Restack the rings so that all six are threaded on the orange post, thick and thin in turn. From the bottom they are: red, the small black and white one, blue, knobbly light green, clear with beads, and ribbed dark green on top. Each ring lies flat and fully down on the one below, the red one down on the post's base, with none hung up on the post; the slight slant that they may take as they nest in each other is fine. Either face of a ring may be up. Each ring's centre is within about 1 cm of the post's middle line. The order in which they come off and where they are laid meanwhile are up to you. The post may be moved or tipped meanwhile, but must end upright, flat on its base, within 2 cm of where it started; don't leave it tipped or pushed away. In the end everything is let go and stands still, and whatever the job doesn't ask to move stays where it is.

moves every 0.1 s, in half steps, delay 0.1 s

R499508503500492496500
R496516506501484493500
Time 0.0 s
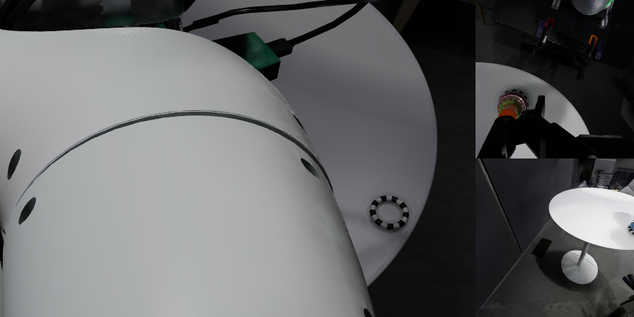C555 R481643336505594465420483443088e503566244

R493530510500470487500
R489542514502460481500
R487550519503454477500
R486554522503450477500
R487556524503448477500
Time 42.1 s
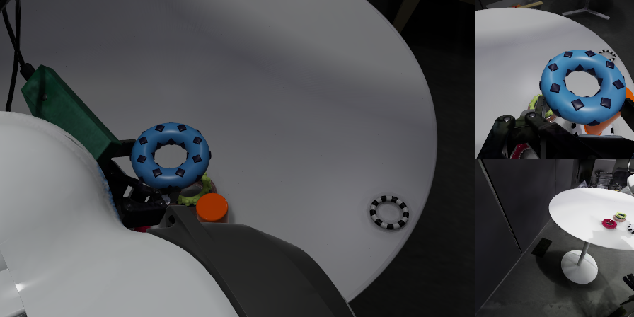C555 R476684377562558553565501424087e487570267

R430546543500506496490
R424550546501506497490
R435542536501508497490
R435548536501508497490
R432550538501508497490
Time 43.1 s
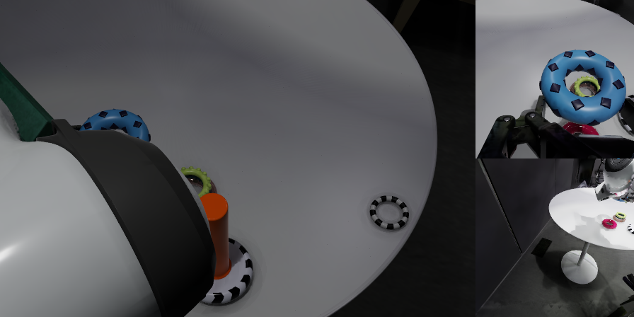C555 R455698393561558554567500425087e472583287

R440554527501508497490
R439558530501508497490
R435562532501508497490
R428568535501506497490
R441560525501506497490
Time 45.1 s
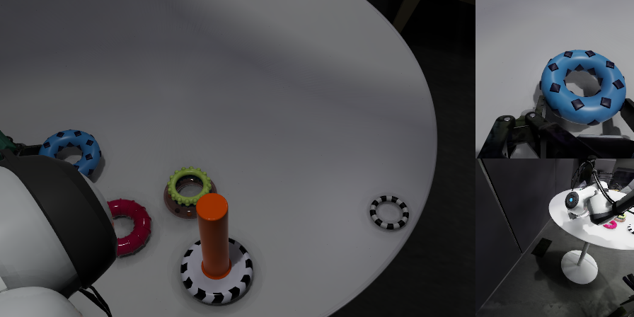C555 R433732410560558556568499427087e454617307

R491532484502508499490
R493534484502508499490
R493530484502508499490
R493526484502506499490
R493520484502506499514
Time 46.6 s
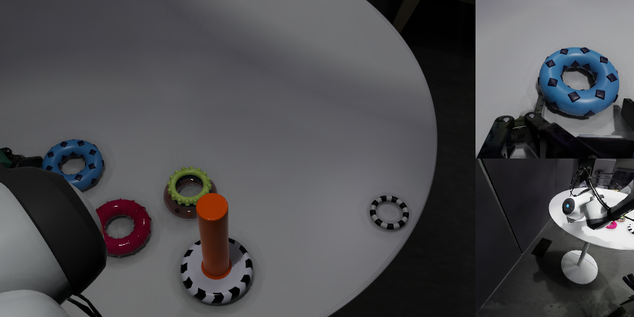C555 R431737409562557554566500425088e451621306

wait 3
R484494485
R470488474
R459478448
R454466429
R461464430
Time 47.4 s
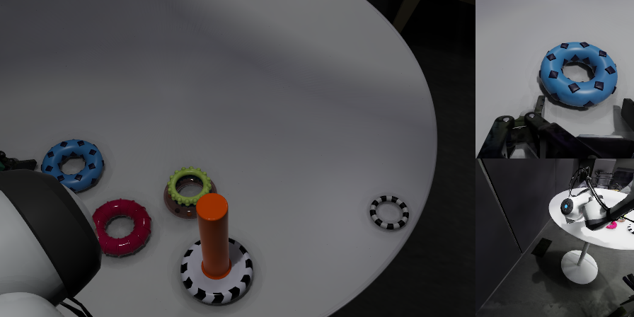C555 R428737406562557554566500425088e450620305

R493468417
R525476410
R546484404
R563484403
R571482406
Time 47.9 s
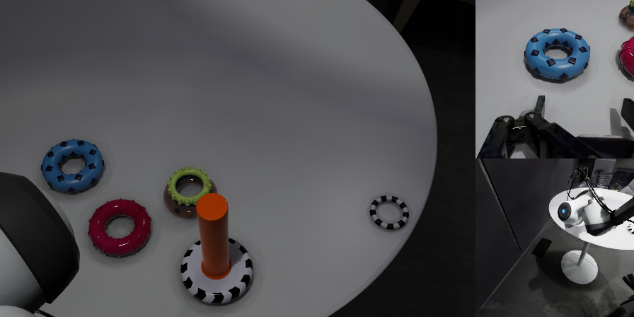C555 R427735392563556553564500423088e449613300

R571482410
R572486421499494503500
R569488433499494503500
R561490446500494504500
R553492458498494505500
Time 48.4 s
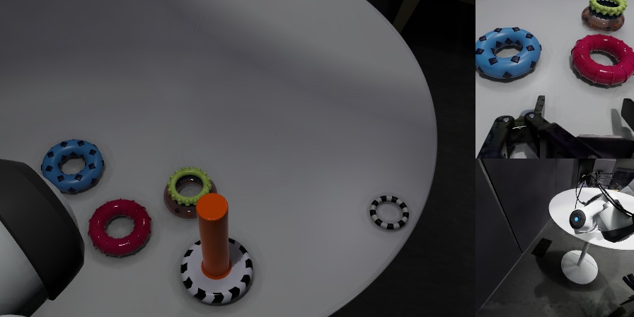C555 R439735379565555552563498423088e452605297

R540492466498494505500
R531494481498494505500
R524498491499492507500
R522500499501492506500
R521502502500494504500
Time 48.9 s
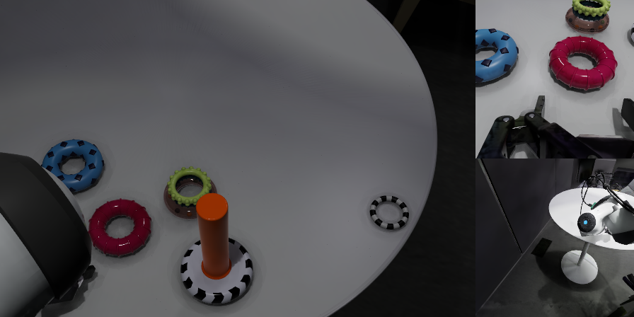C555 R444736376565555552563498423088e453602296

R521502502498494505500
R516504501498494505500
R514504502498494505500
R511502499498494505500
R505502498498494505500
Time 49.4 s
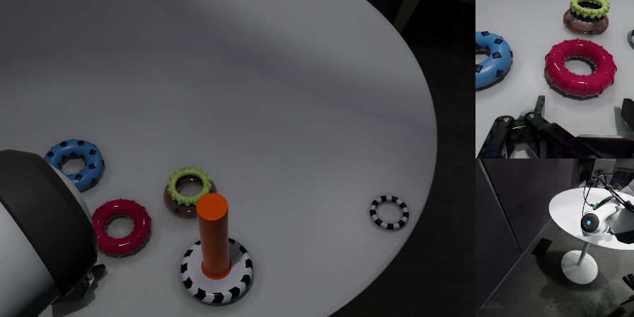C555 R448737377565555552563498423088e454602297

R503500497498494505500
R501500497500494504500
R501500497500494504500
R501500497500494504500
R503498497498494505500
R503496497
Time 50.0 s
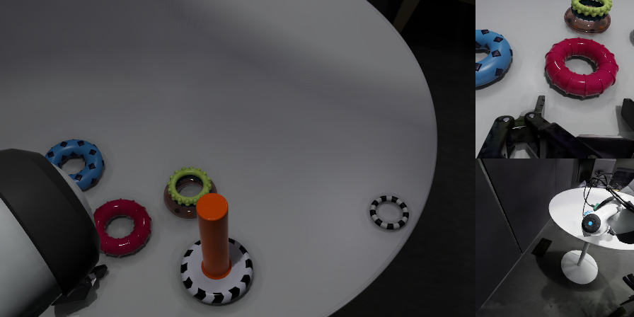C555 R448738377564556553565499424088e455602297

R503492497
R501492497
R497494499
hold
hold
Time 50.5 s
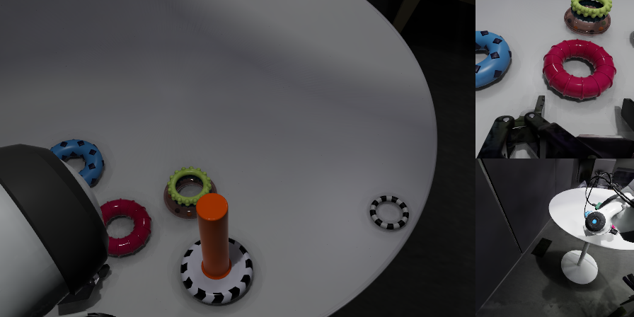C555 R448737377562558554566500425088e456600296

R497504499
R497504499
R506506508
R514508516
R520510519
R520512519
R520512519
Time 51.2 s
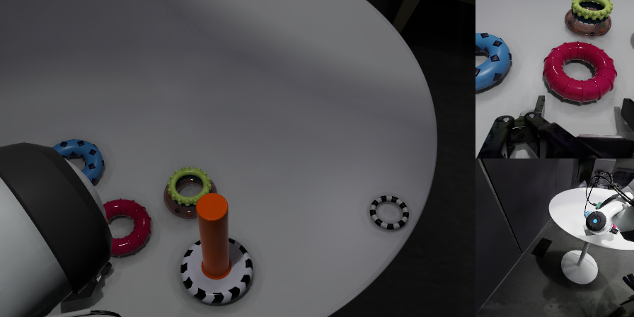C555 R450737378562558554566500425088e457600297

R517514518
R517514518
R515514518
R514514516
R512514517
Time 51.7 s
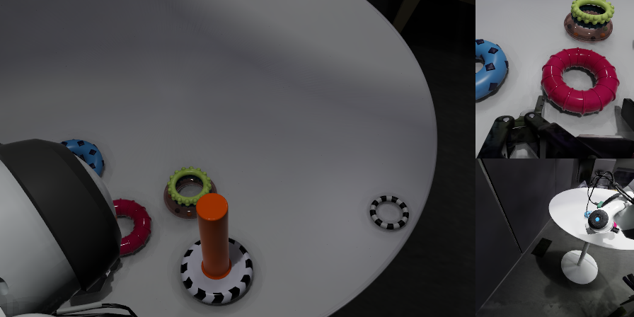C555 R452737380562558554566500425088e458600298

R508514514
R508514512
R504514509
R502512510
R502512510
R502512510
R502510510
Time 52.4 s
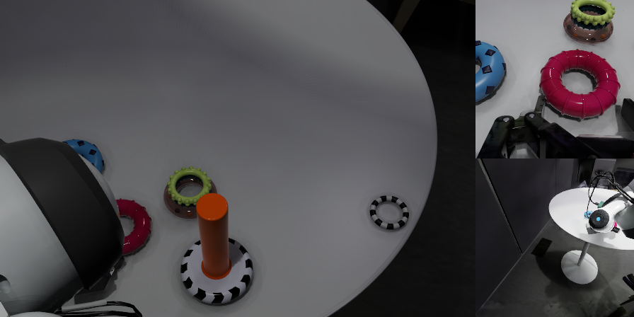C555 R454738381562558553566500425088e458600298

R500508509
R497504508
R494502507
R495502504
hold
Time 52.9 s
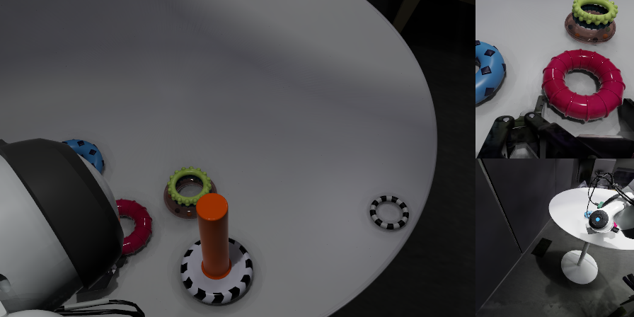C555 R454738382562558554566500425088e458601299

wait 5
R501502497
R500502496
R500502496
R504502498
R505502502
R508502503
R511502506
R512502508
R515502509
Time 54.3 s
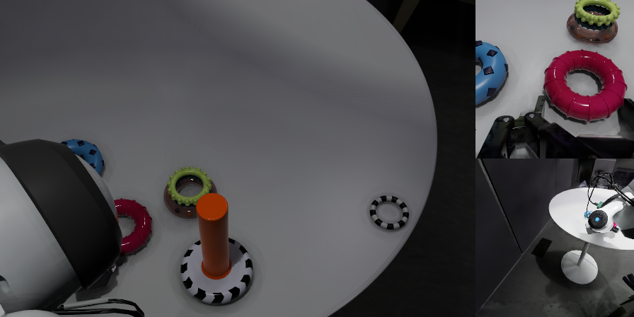C555 R454738383562557554566500425088e457601299

R512502508
R510504507
R509504505501502502486
R506504504501502502486
R508504503500502500488
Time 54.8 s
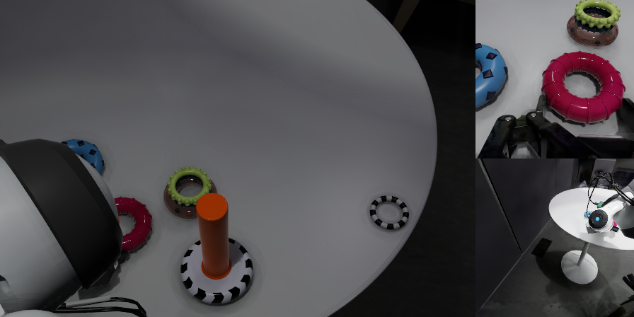C555 R454738383562557554566499425086e458602299

R507504501500502500489
R507504501500502500489
R507504501
R506504499
R504504500
R504504498
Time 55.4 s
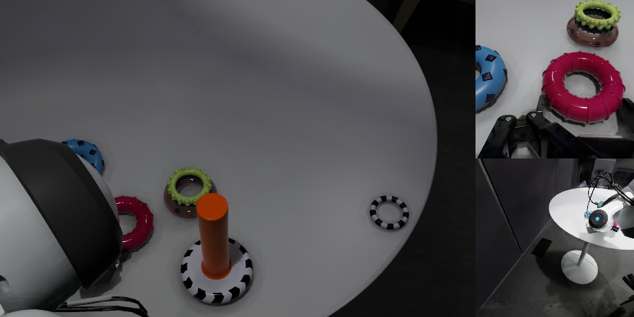C555 R455738384562557554566499425086e459600298

R504504498
R504504498
R504504498
R504504498
R504504498
R504504498
R504504498
R504504498
R505478491
R509452485
R519410478
R526368470500504500490
R541330459501506502490
R534350460
R545342449500506500490
R554340440500506500490
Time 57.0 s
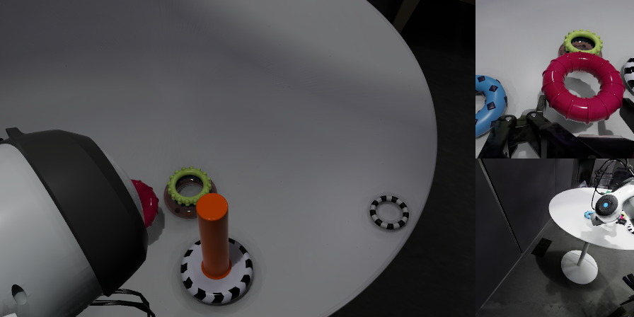C555 R459721382563557553564500423086e465590292

R546372446
R549362444500506500490
R556350439499506498490
R547376448
R551362444500506500490
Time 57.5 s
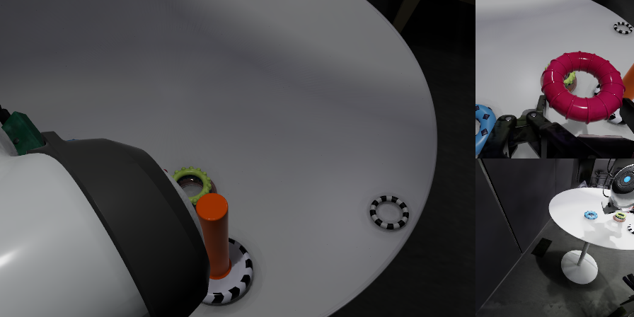C555 R466702377565557550561500421086e475578281

R561354437502508499490
R553382443502506499490
R559370438500506500490
R575394437500506500490
R591412439500508500490
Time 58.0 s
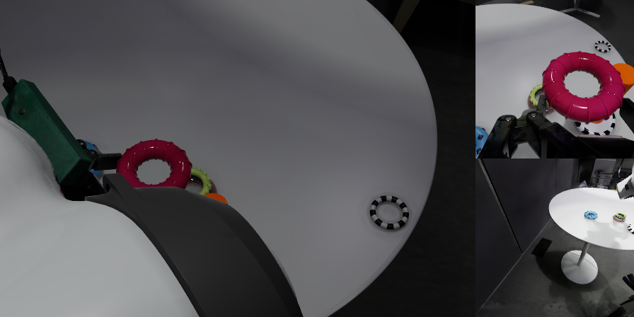C555 R474684372567557548558500419085e485570268

R594430442500508500490
R585470450500506500490
R565498459
R548514471
R535520480
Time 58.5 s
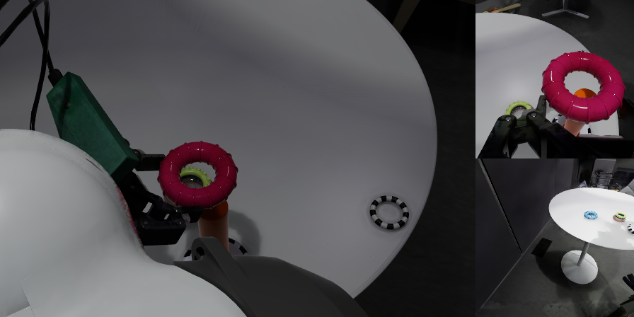C555 R488682366569558543555497416085e492568261

R523518487
R514516492505500502490
R506512493505500502490
R503510497505500502490
R503508497508500503490
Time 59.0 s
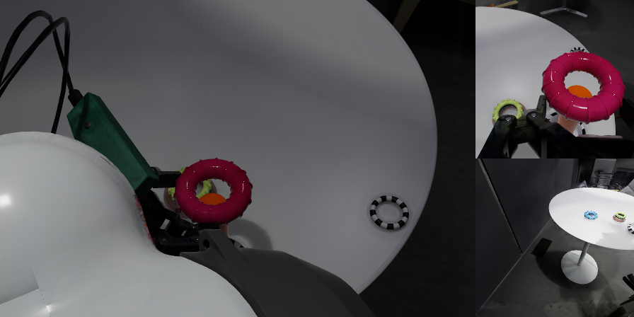C555 R491687365569558543555497416085e491568263

R504506498508500503490
R505504498507500501490
R505500496
R503494497
R501488497505498502490
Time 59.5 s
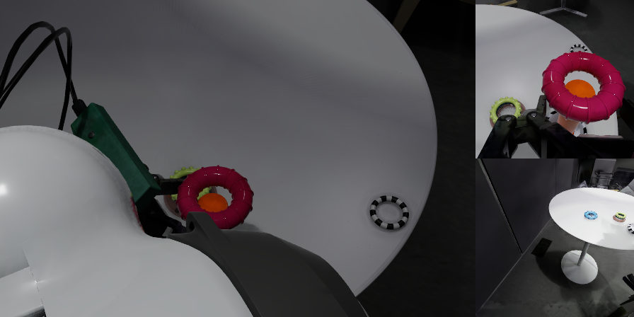C555 R491691365570557543554497416085e490569265

R500486500506498504490
R502484499506498504490
R501484497
R502484495
R501486493
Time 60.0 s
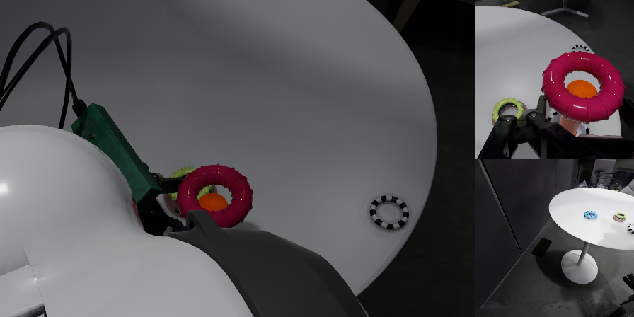C555 R491690366569557544555499416085e490569265

R501490493
R502496495
hold
hold
hold
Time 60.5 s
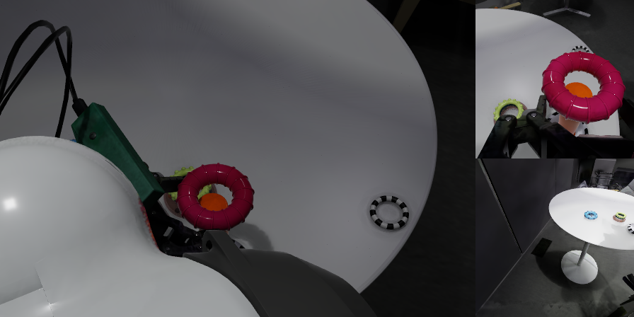C555 R491689364568557545555501416085e492568262

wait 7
R495504502
R490506502
R490504502
R490504502
R491502504
R491500504
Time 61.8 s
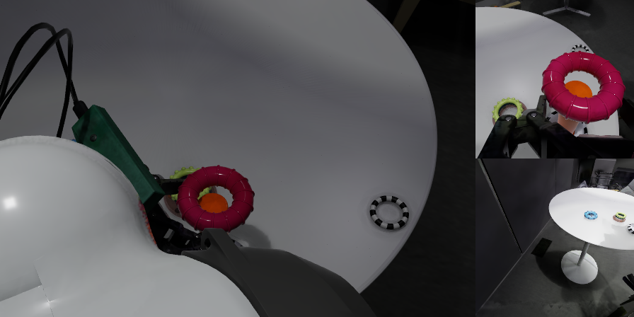C555 R491689364568558545555500417085e491568263

R491500504
R491500504
R491500504
R492500502
R496500500
hold
R500498496
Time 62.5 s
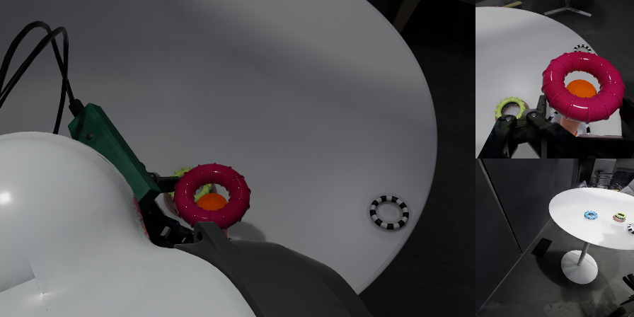C555 R490690365568558545556500417085e491568263

R500498496
R500498496
R500498496
R503498497
R503496497
R504496498
R502498499
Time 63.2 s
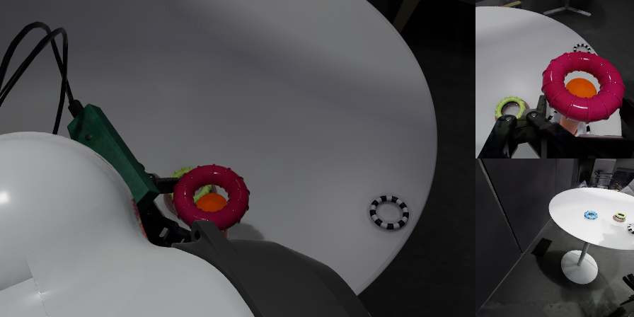C555 R490690365568558545555500416085e490568264

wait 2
R501510502
R501520506
R502538508
R501552511
R500576513
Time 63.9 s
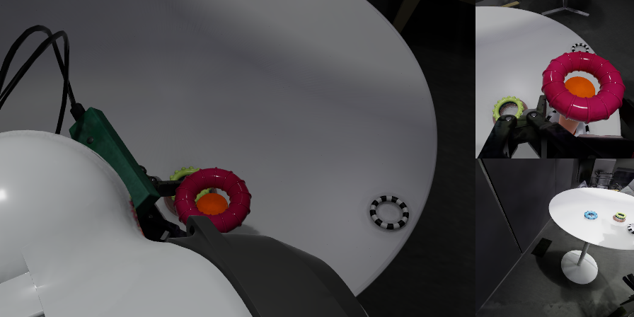C555 R491692364569557544554500416085e489569266

R498594519
R496590520
R498598519
R498602519
R498596519
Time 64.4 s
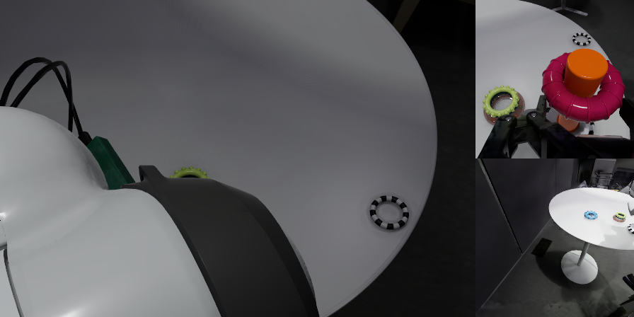C555 R490706364570556544553500416085e483574276

R499598518
R501594517
R500582515
R501576513
R503566512
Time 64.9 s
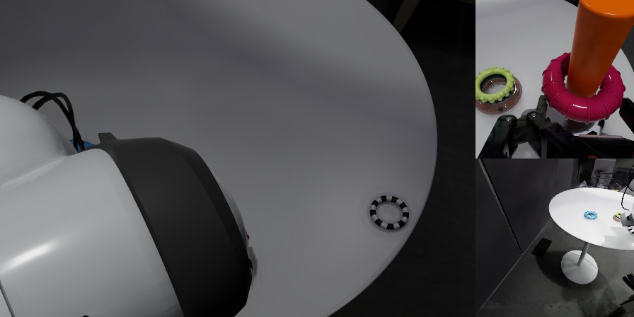C555 R490719365570556544554500416085e477579285

R502558510
R502544510
R502540508498496505490
R503536507498496505490
R502534505498496505490
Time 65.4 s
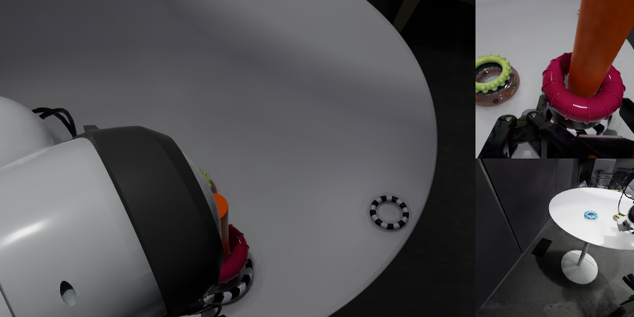C555 R490726365571555544553500416085e473584290

R503536503498496505490
R503536503498496505490
R502536504498496505490
R502530504498496505490
R502524504498496505490
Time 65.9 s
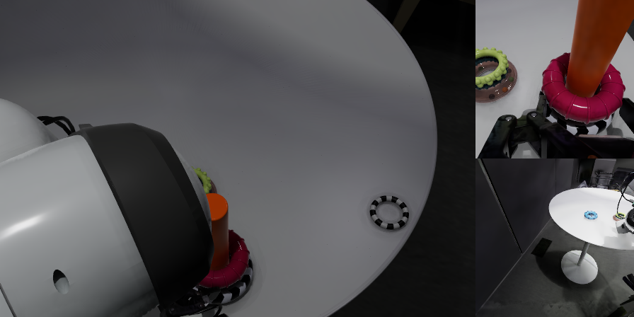C555 R490729365571555544553500416085e472586292

R500518504498496505514
R500516504498496505500
R500516504498496505500
R500516504496496506500
R503514503
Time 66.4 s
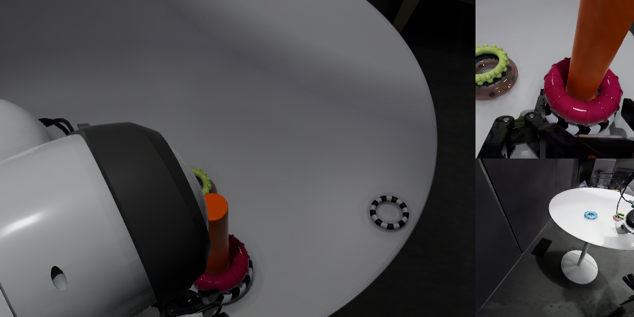C555 R490730365570556545554500416088e472587293

R505510502
R504506500
hold
hold
hold
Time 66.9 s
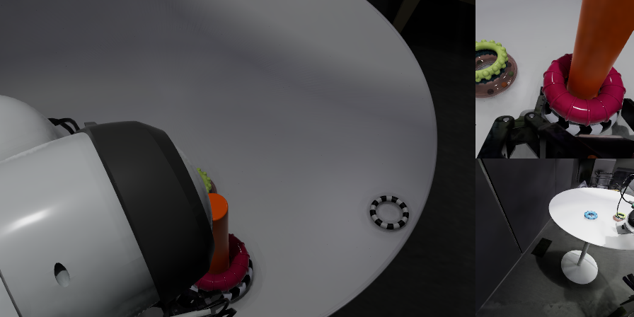C555 R491732365568558545555500416088e472587293

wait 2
R482492489
R463484477
R452448458500500500492
R448412445501502497492
R465366433502500495494
R483336424
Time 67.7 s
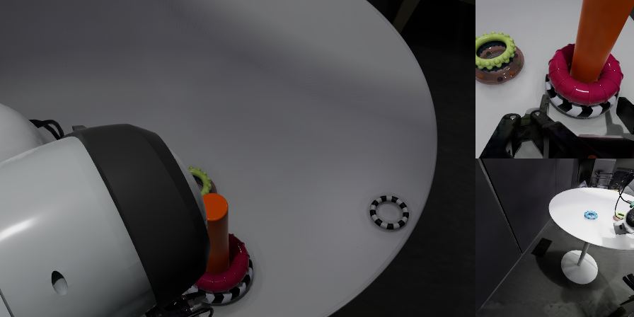C555 R483727362567558545555501416080e473583288

R499366435
R510360430
R514358425498498496500
R513344417
R511376429
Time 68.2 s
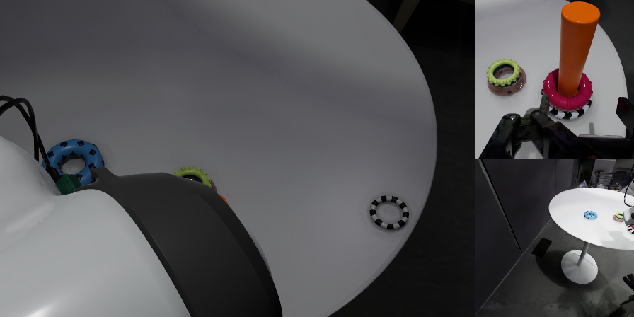C555 R481704355567558546556502417080e483572270

R512370424
R528368426497498497500
R540356424496498495500
R563372440497492497500
R581396452497488499500
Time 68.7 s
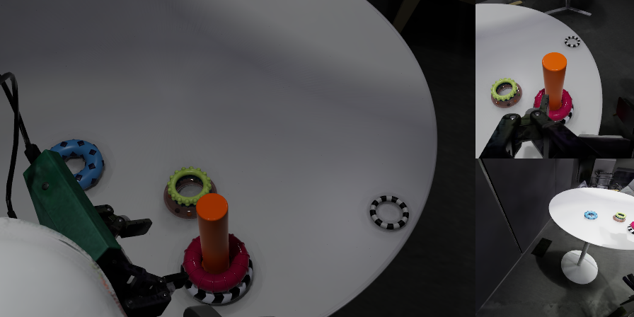C555 R483681348567557548557501418080e498567248

R596424460497484499500
R582452467497488499500
R581476480496486500500
R580492492496484502500
R591498502496482502500
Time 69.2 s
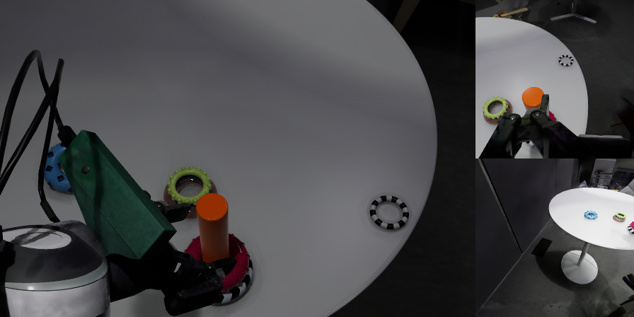C555 R498672346564556553563501422080e512568231

R574502499496486502500
R575502501496488502500
R574502503498486501500
R586504509498484501500
R570506503496488502500
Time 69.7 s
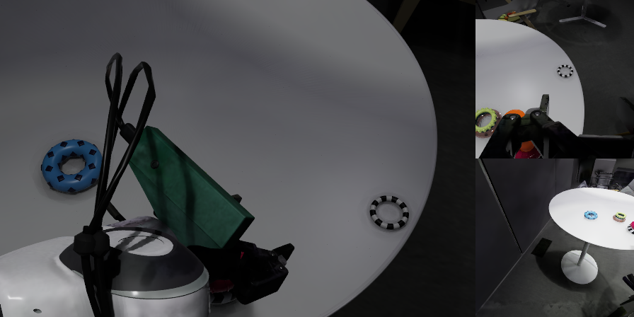C555 R511672349560556557568501427080e516571224

R569512506496488502500
R568516513496486502500
R577522520498484501500
R563522513496488502500
R561534518496490502500
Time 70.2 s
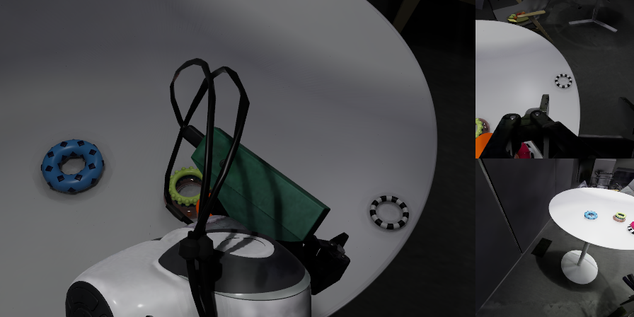C555 R525674353555556562574501433080e517571222

R558542531496492502500
R566552543498492501500
R552546538
R546558543
R537568547
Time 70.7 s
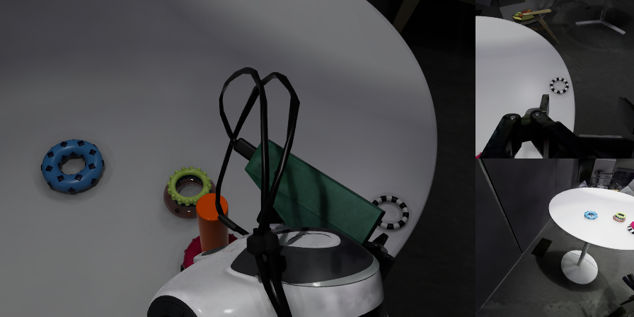C555 R537681356551556565578500438080e516569232

R536578554
R527566549497498499500
R521570552
R519576555
R520586557
